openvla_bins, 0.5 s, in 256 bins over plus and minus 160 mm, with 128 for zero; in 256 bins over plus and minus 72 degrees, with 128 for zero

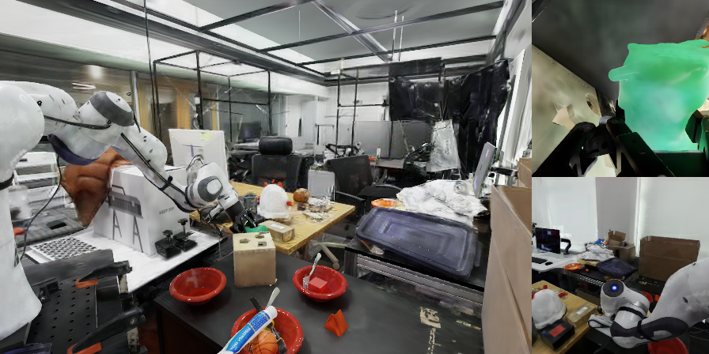R -58 244 1069, 50 84 19, 43 -43 79, 54. Camera 551, -1 -98 -20

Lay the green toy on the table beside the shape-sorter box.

128 157 133 128 129 128 42
